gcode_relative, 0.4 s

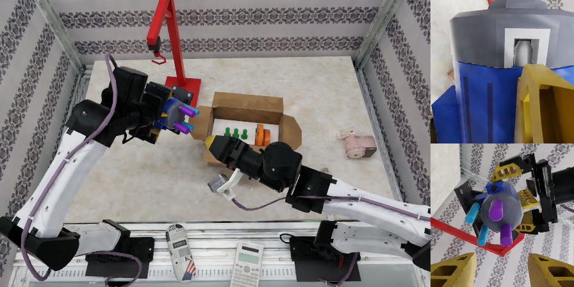R 185 19 329, 56 82 -10, -28 31 91, 39. L 284 151 317, 59 -32 -74, 66 -34 67, 86. Camera -169 3 956, 49 2 -87, 0 -100 -2

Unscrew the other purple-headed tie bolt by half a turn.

T1 G91 G1 X-2.3 Y-2.4 Z1.1 A16.3 B23.1 C0.7 S39.7
T2 G91 G1 X-1.7 Y0.6 Z0.8 A-6.0 B-11.1 C0.4 S45.7
